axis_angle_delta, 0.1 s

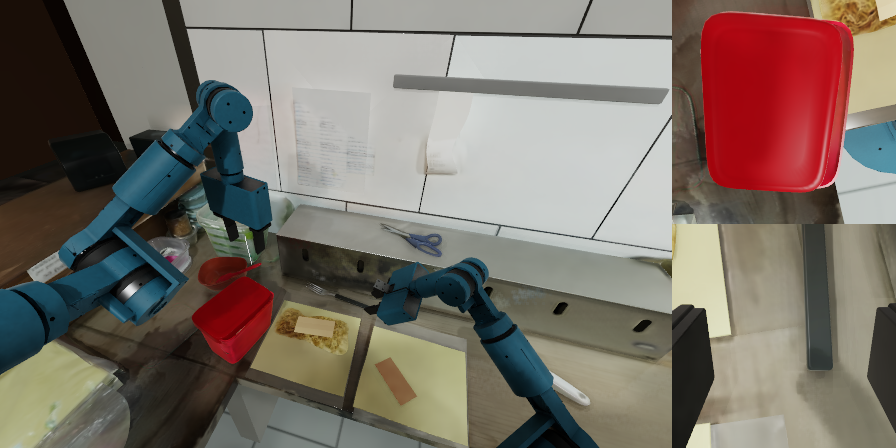R 570 -102 66, 38 53 -76, 90 -42 15, 45. L 563 200 281, 1 1 -100, -51 -86 -1, 72. Base. Camera 58 1 689, 81 0 -58, 0 -100 1

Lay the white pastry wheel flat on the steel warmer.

right position: -0.2 -0.7 0.0; rotation: 0.20 0.83 -0.52 0.9; gripper: 4.6
left position: 0.0 0.0 0.0; gripper: 7.2
base: 0.0 0.0 0.0
